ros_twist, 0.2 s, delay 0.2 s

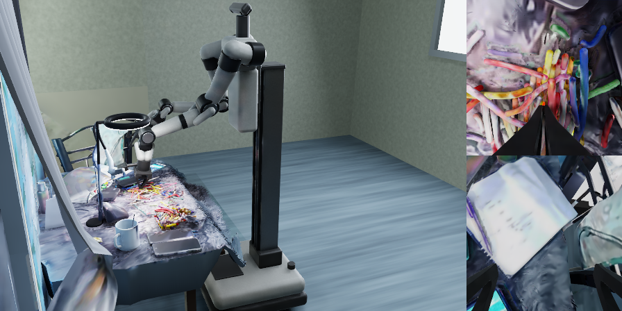R 526 -237 150, 73 -11 -67, 3 -98 20, 89. L 520 54 27, 16 -12 -98, 0 -99 12, 2. Base. Camera 706 1908 835, -30 -89 -34, -95 31 0

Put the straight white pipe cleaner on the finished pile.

right_twist: {linear: {x: 0.000, y: 0.000, z: 0.000}, angular: {x: 0.00, y: 0.00, z: 0.00}}
right_gripper: {position: 0.089}
left_twist: {linear: {x: 0.000, y: 0.005, z: 0.007}, angular: {x: 0.00, y: 0.01, z: 0.01}}
left_gripper: {position: 0.000}
cmd_vel: {linear: {x: 0.000, y: 0.000}, angular: {z: 0.00}}
